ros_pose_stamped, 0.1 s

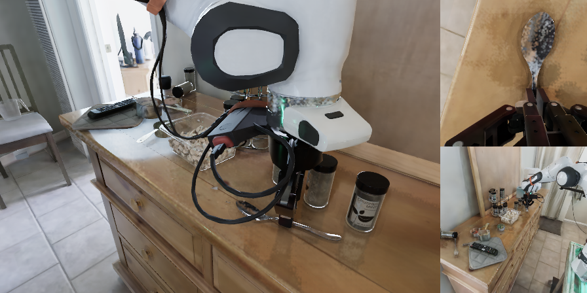R 580 -408 18, 0 1 -100, 90 43 0, 8. Camera 283 -586 332, 58 66 -48, 75 -66 -2
pose: {position: {x: 0.5798, y: -0.4082, z: 0.0184}, orientation: {x: -0.534, y: -0.845, z: -0.003, w: 0.003}}
gripper: {position: 0.0080}

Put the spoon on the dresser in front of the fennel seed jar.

pose: {position: {x: 0.5800, y: -0.4087, z: 0.0164}, orientation: {x: -0.534, y: -0.846, z: -0.001, w: 0.004}}
gripper: {position: 0.0001}
